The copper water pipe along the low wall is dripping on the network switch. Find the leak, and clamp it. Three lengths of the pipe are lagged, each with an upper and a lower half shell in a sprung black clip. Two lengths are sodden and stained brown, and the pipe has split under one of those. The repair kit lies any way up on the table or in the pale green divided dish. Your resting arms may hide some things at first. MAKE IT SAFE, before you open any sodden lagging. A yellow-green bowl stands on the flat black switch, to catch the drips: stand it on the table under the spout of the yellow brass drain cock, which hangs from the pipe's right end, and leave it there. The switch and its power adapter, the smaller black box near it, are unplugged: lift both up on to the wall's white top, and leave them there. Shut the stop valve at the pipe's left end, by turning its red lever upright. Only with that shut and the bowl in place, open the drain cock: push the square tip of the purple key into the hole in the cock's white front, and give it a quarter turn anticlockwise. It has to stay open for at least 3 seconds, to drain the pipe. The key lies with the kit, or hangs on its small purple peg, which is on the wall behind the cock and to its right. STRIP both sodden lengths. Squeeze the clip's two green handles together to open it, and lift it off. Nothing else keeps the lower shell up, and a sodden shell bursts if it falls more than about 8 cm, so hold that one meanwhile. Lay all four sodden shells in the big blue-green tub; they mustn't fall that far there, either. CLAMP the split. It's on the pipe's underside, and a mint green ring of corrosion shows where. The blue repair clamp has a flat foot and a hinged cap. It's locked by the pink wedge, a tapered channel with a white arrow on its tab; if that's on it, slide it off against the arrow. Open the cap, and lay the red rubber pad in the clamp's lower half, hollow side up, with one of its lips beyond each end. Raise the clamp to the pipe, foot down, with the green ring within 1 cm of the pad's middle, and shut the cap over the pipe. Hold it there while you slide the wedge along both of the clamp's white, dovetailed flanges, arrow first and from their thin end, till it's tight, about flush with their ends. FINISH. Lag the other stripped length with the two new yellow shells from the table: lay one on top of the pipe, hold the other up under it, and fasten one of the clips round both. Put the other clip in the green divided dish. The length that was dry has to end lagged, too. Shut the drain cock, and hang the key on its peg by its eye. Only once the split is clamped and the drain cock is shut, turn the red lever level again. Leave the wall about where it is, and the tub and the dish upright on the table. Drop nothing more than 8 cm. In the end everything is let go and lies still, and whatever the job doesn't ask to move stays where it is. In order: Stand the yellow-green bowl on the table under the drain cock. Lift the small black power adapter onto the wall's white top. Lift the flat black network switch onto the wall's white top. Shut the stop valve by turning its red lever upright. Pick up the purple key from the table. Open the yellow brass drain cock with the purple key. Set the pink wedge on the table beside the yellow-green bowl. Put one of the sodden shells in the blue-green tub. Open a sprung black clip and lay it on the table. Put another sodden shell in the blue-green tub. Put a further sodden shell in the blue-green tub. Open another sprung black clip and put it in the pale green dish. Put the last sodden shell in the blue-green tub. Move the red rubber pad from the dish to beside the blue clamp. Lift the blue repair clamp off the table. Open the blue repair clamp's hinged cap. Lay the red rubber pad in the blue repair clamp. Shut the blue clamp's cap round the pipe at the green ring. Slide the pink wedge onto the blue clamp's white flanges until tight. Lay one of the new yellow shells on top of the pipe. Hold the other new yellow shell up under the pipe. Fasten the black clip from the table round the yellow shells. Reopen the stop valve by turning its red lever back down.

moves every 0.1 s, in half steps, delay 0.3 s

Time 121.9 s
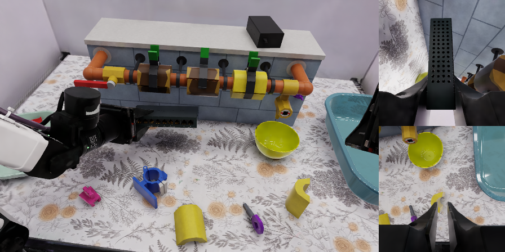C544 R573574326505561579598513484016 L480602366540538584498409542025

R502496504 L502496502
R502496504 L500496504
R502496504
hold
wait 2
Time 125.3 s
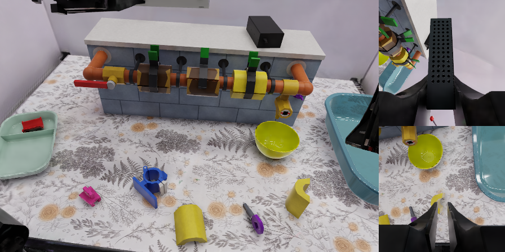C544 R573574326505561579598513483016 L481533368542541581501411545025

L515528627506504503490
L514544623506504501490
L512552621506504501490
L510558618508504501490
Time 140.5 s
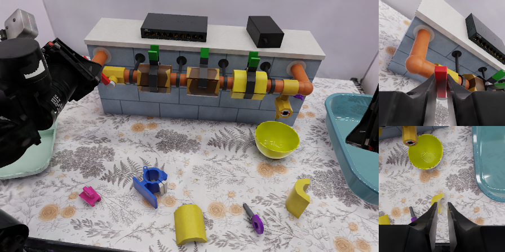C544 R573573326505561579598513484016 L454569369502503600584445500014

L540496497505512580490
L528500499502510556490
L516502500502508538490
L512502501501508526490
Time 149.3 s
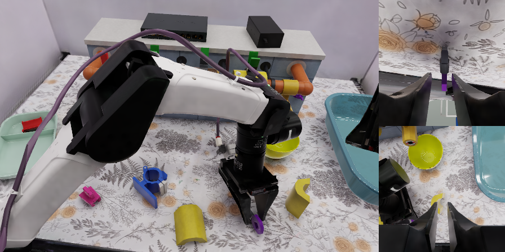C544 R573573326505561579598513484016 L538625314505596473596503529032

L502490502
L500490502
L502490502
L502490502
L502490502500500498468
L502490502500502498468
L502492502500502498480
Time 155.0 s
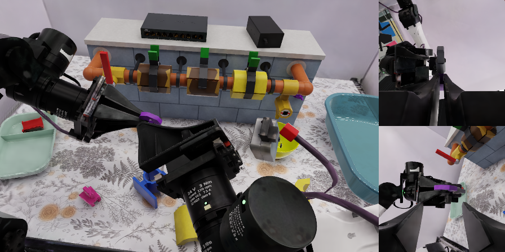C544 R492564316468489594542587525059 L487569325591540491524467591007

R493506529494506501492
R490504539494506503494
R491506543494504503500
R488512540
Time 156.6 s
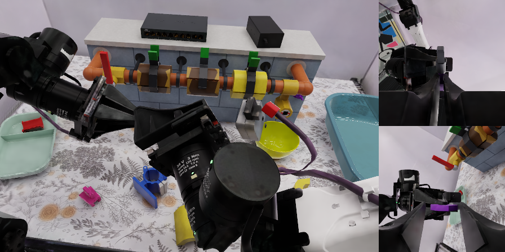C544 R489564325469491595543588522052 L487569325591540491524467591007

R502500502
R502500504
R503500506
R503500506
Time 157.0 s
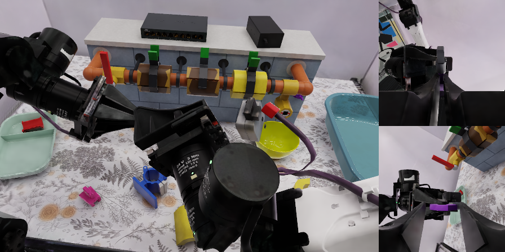C544 R489564325469492595542588521052 L487569325591540491524467591007

R502500504
hold
hold
hold
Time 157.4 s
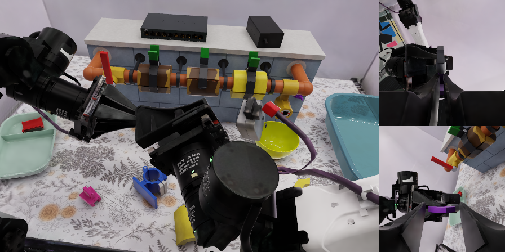C544 R489564326470492595543588521052 L487569325591540491524467591007

hold
R500498500502500500460
R500500500500500500460
R500498500500500500460
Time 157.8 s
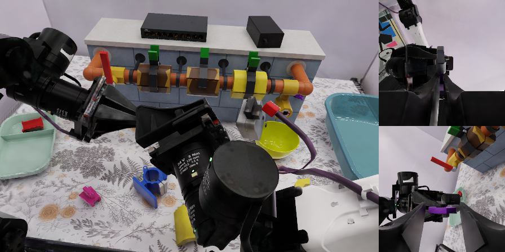C544 R489564326470492595543588521052 L487569325591540491524467591007

R500498500500500500462
R500498500500500500462
R500498500500500500462
hold
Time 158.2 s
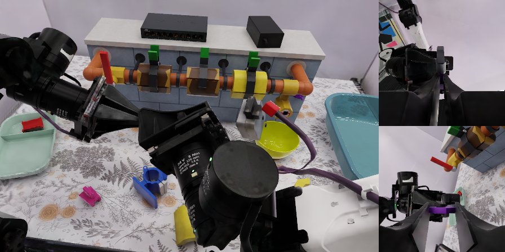C544 R489564326470492595543588521038 L487569325591540491524467591006

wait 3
L498500500500500502521
L498500500500500502521
L498500500500500502518
hold
R500496500
hold
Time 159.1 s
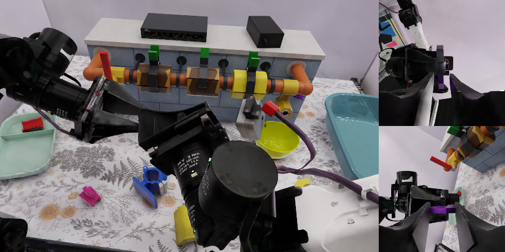C544 R489565326470492595543588521038 L487569325591540491524467591026

hold
hold
L500498504
L500498504
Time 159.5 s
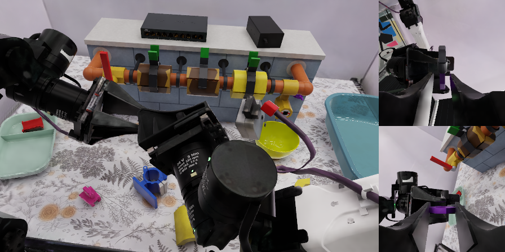C544 R489565326470492595543588521038 L487569324591540490524468591026

L500498504
L491494505
L478490505
L468488504
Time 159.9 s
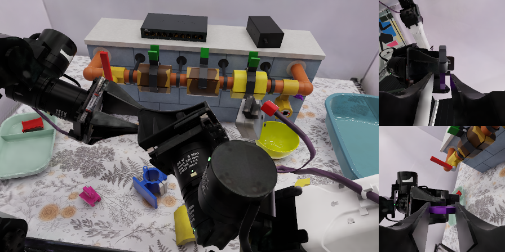C544 R489565326470492595543588521038 L487569324591540490524467591026

L466490498
L467492490496504498500
L470488485496506496500
L472504483499508508500
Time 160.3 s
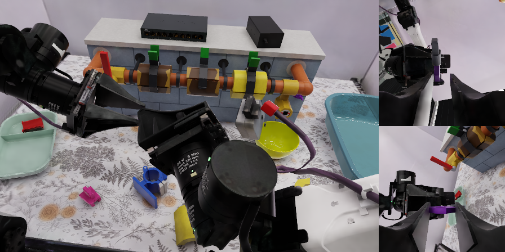C544 R489565326470492595543588521038 L484567327591542494522465591026

L474518485502508520500
R514508484502500498490 L464546486509510545500
R526516467504498496490 L452572489516510567500
R550528476515490474490 L441590493520510582517
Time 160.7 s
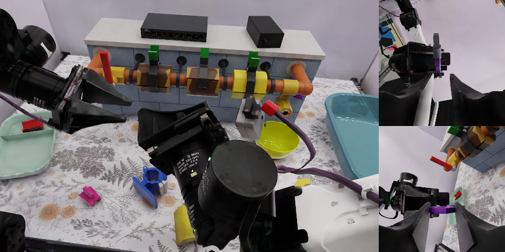C544 R489565326470492595543588521038 L479566327590544494523465591026

R569540488525482453490 L433602494518508590517
R585550506534474430490 L429606494521508596513
R586554512541466415490 L427602494524510600500
R579560505544458406490 L423600499528508601500
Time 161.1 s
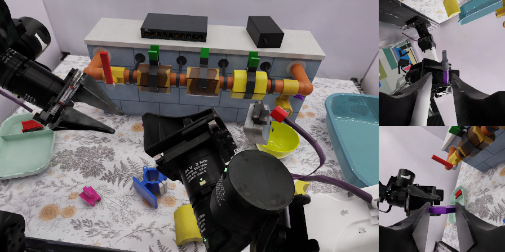C544 R493565323467490594545586525038 L473574327574567496536465587036

R570574496543452398490 L418600507530504601500
R561588491542448392490 L413602516532500603500
R559602487540446389490 L409604516534498603500
R555606488539446387490 L418598522533496593500
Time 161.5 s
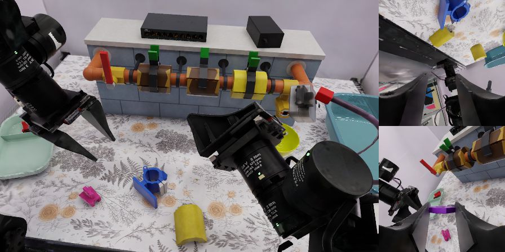C544 R510566328456484588564564543038 L464587325537593501557476579043

R553608486537444387490 L424590525533494581500
R553604486538444389490 L443580527527490557500
R555592486538442393490 L459574525520490538500
R552582482535442399490 L472550521516490520500
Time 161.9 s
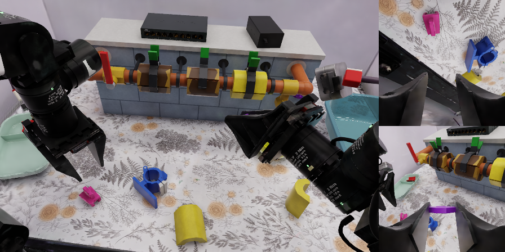C544 R525568332439487578575520562038 L455601324495599512569495572043

R550570482534440408490 L484530516514494513500
R544564479533442416490 L489516513511496509500
R544568481529446422490 L489514507507498509500
R542566481526452431490 L488514503505498509500
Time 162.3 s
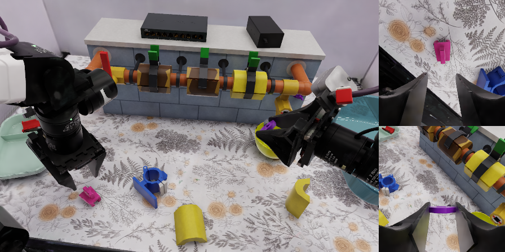C544 R539577335427508567563472572038 L450610326478596518568502574043

R544560483525454437490 L486514500503498510500
R537550490522460445490 L488512497503498508500
R532546498519464454490 L492508499501498506500
R515540506510470469490 L496504500
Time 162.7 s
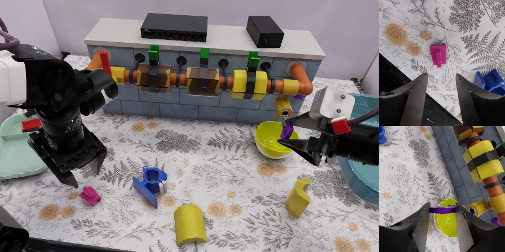C544 R548582337422528557534442574038 L450610327478595520567500574043

R504532516504478483490
R495520509499484494490
R490512501498488500490
R489502493500492502490
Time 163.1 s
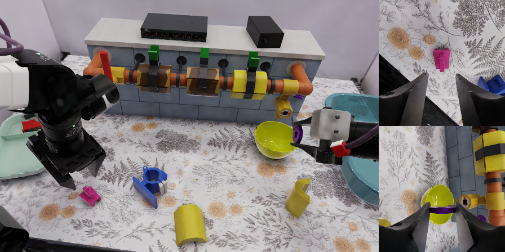C544 R555587340424541550510430571038 L449612327474594521566501575043

R489502491498492504490
R491502491496494504490
R491502491496494504490
R491504491496494504490
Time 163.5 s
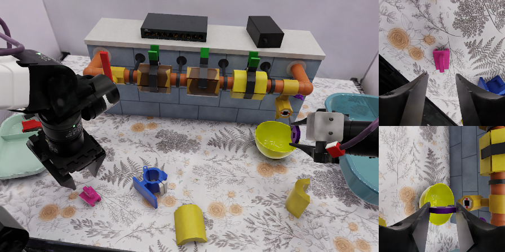C544 R555589341424543548505430571038 L449612327474594521566501575043

R493504491496496502490
R495506493
R497506494
R500504498
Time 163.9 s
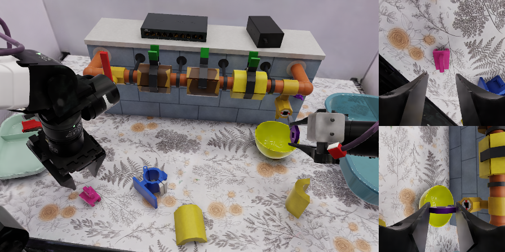C544 R554589341422542547505429571038 L449612327474594521566501575043

hold
hold
hold
hold
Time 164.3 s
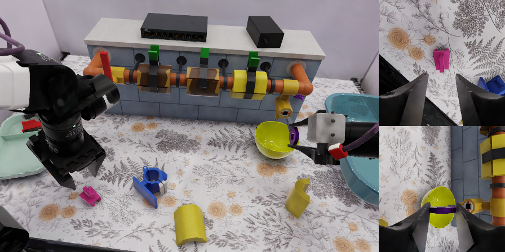C544 R554589340422542546504430572038 L449612327474594521566502575043

hold
R501504508
R502506518
R503508526
R504504534
R503494530508500499490
R503486522510500499490
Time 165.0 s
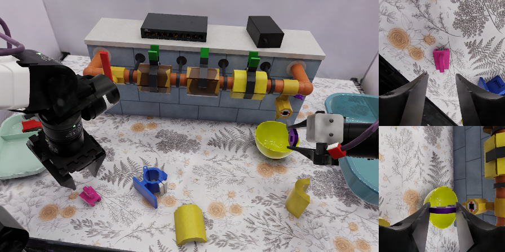C544 R554591341422543545505433574038 L449612327474594521566502575043

R504484516510500499490
R501484512510500499490
R501486510508500499490
R499488510508500499490
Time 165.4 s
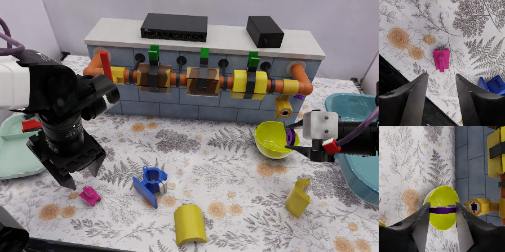C544 R554593343422544544505434575038 L449612327474594521566501575043

R501488508506500499490
R501492506
R502494504
hold
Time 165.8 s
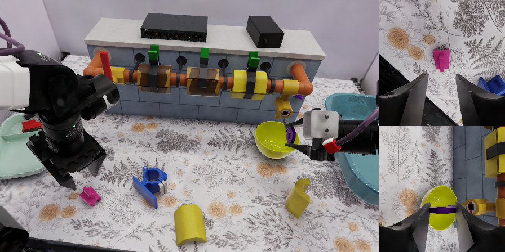C544 R554592344422543545505432573038 L449612327474594521566501575043

hold
hold
R498500498502500502490
R498498498504498502490
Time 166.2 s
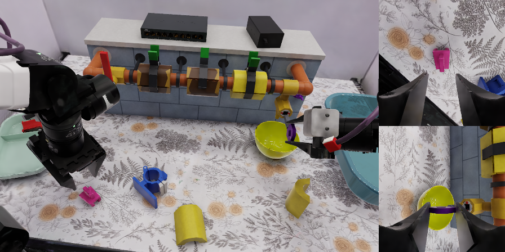C544 R554591345422543545504431572038 L449612327474594521566501575043

R498498498508498501490
R497500494508498501490
R497504494
R499512490
R499516492
R499520492
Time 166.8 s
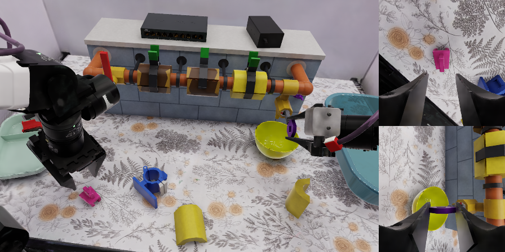C544 R554589345421540547504428569038 L449612327474594521566501575043

R501520492
R501518492
R501512494
R502506496
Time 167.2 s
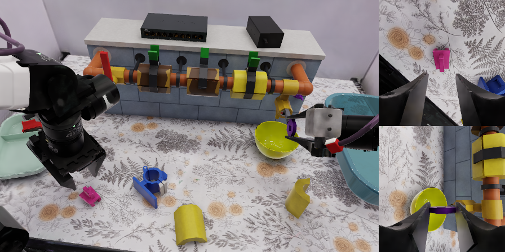C544 R554589345421539547504427568038 L449612327474594521566501575043

hold
hold
hold
hold
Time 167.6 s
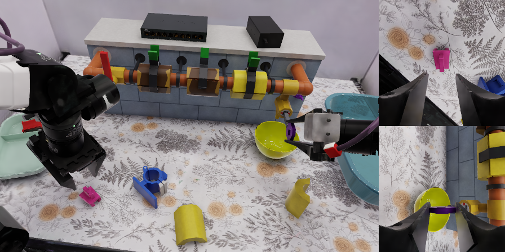C544 R554590344421540547504427568038 L449612327474594521566501575043

hold
R498502502
R501504508
R499504512
R500504516
R500500518
R500496520
R500492518
R500488516
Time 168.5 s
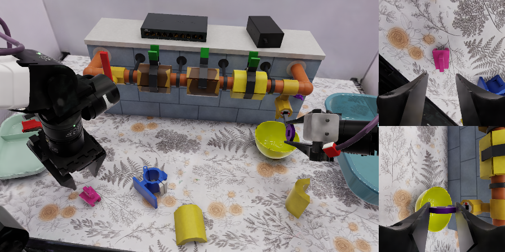C544 R554592345421540546504428570038 L449612327474594521566501575043

R502488516
R502488516
R502488516
R502488516
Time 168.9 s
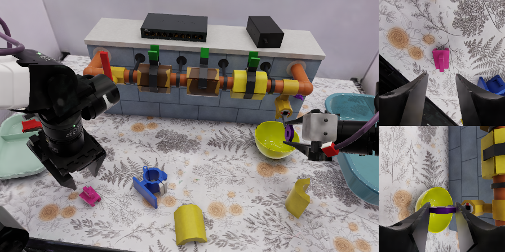C544 R554593345421540546504429570038 L449612327474594521566501575043

R502488514
R502488514
R504488514
R506488515506502497490
R506488515506502497490
R506488515506502497490
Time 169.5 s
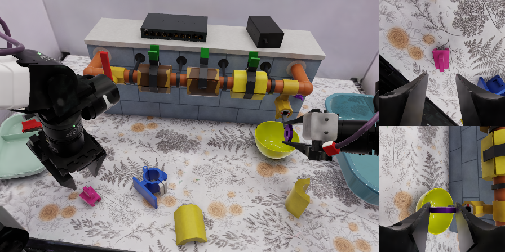C544 R554593345420540545504429571038 L449612327474594521566501575043

R506488513507502495490
R506488513507504495490
R506488513507504495490
R506490503507504495490
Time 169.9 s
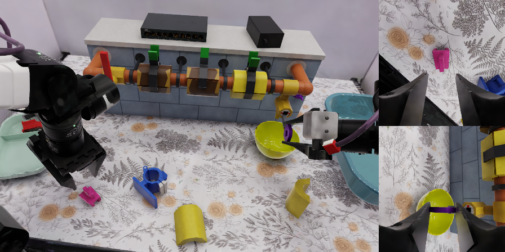C544 R553593345419540544504430571038 L449612327474594521566501575043

R507490491507504495490
R506490485508502497490
R505492477508498499490
R503502471502492504490
R500510468501488508490
R498512464499484510490
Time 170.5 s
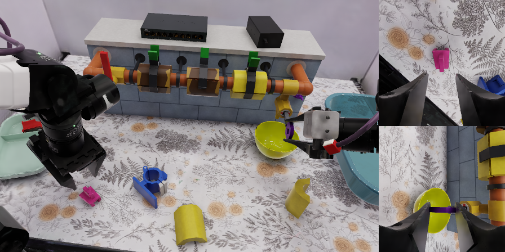C544 R554591346420539546504428569038 L449612327474594521566501575043

R491514461497482512490
R488516467493484513490
R485516474489486513490
R484514480487488512490
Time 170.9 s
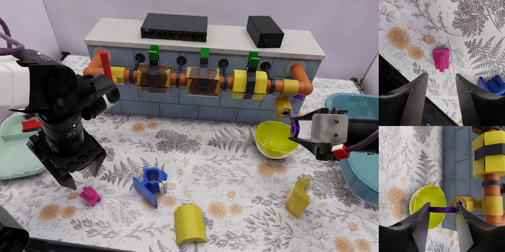C544 R556589345420537547502424565038 L449612327474594521566501575043

R484510484487492512490
R486506487489494509490
R489504493491494509490
R489504493491494509490
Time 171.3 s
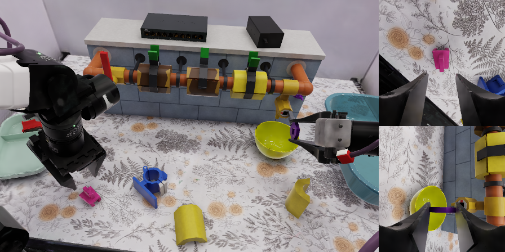C544 R556591345417536543501424565038 L449612327474594521566501575043

R491502493493496507490
R493500491496498504490
R495500493
R495500493
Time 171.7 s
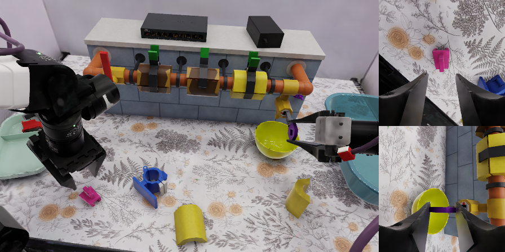C544 R556591345416535541502425567038 L449612327474594521566501575043

R495500493
R495500493
R497500492
R497500492
R497500492
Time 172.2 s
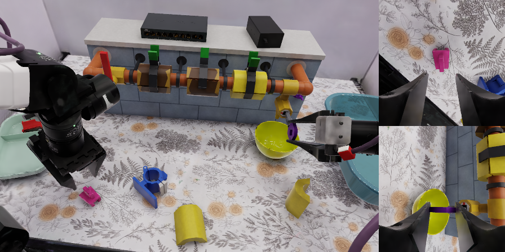C544 R555591345416535541502426567038 L449612327474594521566501575043

R495502493
R495504493
R497506492
R497508494
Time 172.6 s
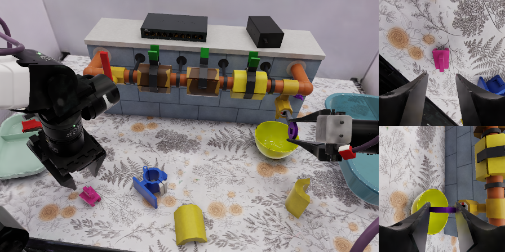C544 R555591345416534541502426567038 L449612327474594521566501575043

R495508493
R493510493494496503490
R493512493494496503490
R493512493494496503490
R493512493494496503490
R493512493494496501490
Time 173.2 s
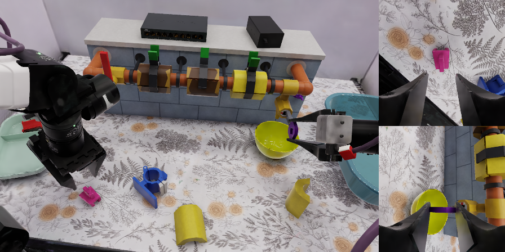C544 R555590345416534542503425566038 L449612327474594521566501575043

R493512495494498501490
R495512494494498501490
R495512494494498501490
R495512494494498501490
R497510494
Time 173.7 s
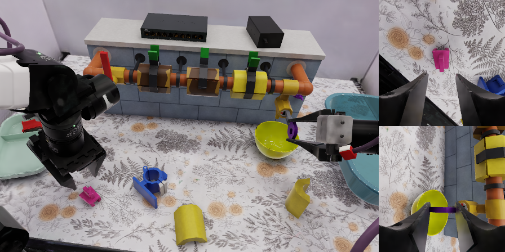C544 R555590345415534541502425567038 L449612327474594521566501575043

R497506494
R499504494
R500504496
R500502496
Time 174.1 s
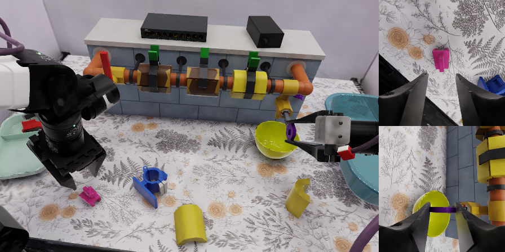C544 R555591345415534540502426568038 L449612327474594521566501575043

hold
hold
hold
hold
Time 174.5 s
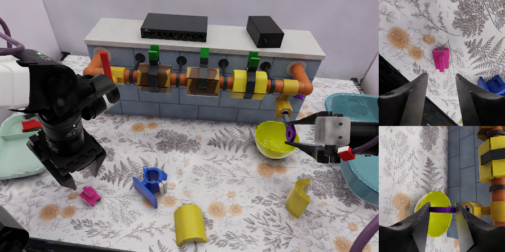C544 R555592344415535539502427568038 L449612327474594521566501575043

R500498502
R500496504502500500490
R500496504
R500496504
R500496504
R500496504
R500496504
R500496504
R500496504
R500496504
R500496504
R500496504
R500494504
R500494504
R500494504
R501492506504500500490
R501490508506500499490
R503490510508500499490
R503488512508500499490
R503490510506500499490
R503492508
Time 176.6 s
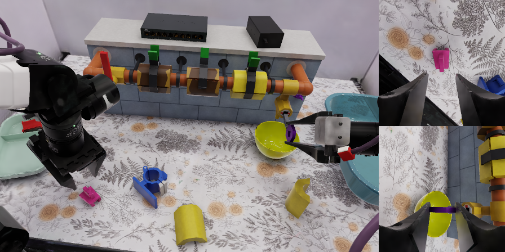C544 R555592345415534540502427568038 L449612327474594521566501575043

R503494506
R503492506
R502492504
R502494504
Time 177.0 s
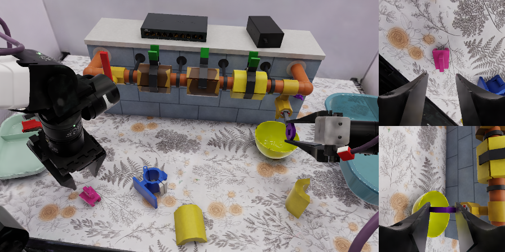C544 R555591345415534540502426567038 L449612327474594521566501575043

R502494504
R502494504
R500494502
R500494502
R500496502
R500496502
R500496502
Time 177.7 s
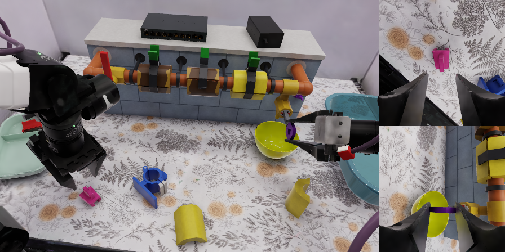C544 R555591345415534540502426567038 L449612327474594521566501575043

R500496502
R500496502
R500496502
R501496506
R501496510
R502496514
R502496518
R503496522
R503498526506500497490
R505496524508502497490
R502496516508500497490
R501496510508500497490
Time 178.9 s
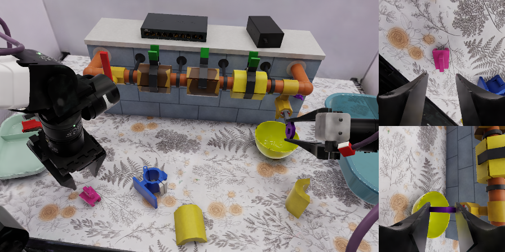C544 R555591346414534539502427568038 L449612327474594521566501575043

R501496510508500497490
R501496510508500497490
R501496510508500497490
R501496510508500497490
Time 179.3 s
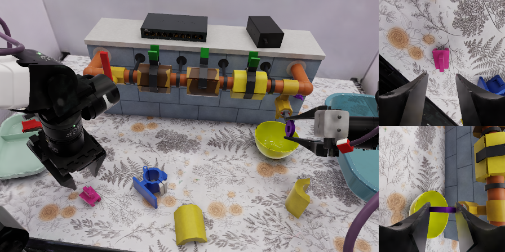C544 R555591348414534539503427568038 L449612327474594521566501575043

R501496508506500497490
R501496506506500497490
R500496504
R500496504
R500496504
